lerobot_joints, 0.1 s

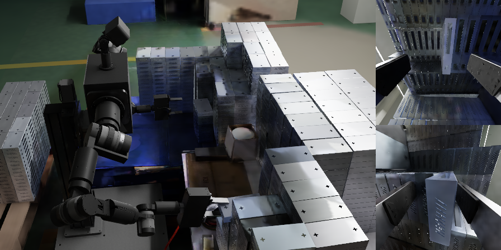R joints 60 -17 65 105 -89 -37 -119, 403 -511 312, 96 13 -24, 24 3 97, 56. L joints -60 -46 133 -72 117 74 -75, 364 527 127, 100 4 0, 0 -1 -100, 85. Camera 132 -1553 1416, 11 82 -56, 99 -13 0
{"right_j1.pos": 60.1, "right_j2.pos": -16.8, "right_j3.pos": 65.3, "right_j4.pos": 105.2, "right_j5.pos": -88.5, "right_j6.pos": -36.7, "right_j7.pos": -118.6, "right_grip.pos": 65, "left_j1.pos": -60.4, "left_j2.pos": -46.1, "left_j3.pos": 132.5, "left_j4.pos": -71.7, "left_j5.pos": 117.2, "left_j6.pos": 74.5, "left_j7.pos": -75.0, "left_grip.pos": 99}

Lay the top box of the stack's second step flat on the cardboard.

{"right_j1.pos": 62.8, "right_j2.pos": -20.1, "right_j3.pos": 62.2, "right_j4.pos": 102.3, "right_j5.pos": -94.6, "right_j6.pos": -39.9, "right_j7.pos": -115.9, "right_grip.pos": 57, "left_j1.pos": -60.4, "left_j2.pos": -46.1, "left_j3.pos": 132.5, "left_j4.pos": -71.7, "left_j5.pos": 117.2, "left_j6.pos": 74.5, "left_j7.pos": -75.0, "left_grip.pos": 100}
